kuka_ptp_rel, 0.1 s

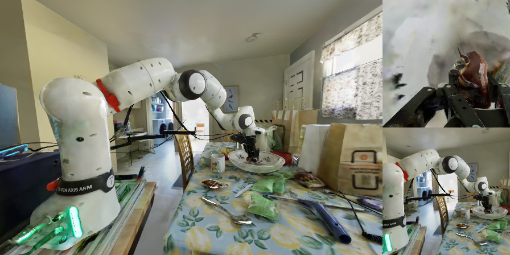R joints 28 61 3 -63 -8 135 30, 711 395 59, 17 5 -98, -7 100 4, 41. Camera 276 -375 347, 6 99 -9, 100 -6 -3

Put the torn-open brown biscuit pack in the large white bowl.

PTP_REL {A1 0.07, A2 0.60, A3 -0.03, A4 0.85, A5 -0.04, A6 -0.35, A7 0.12}
GRIP(80.3)
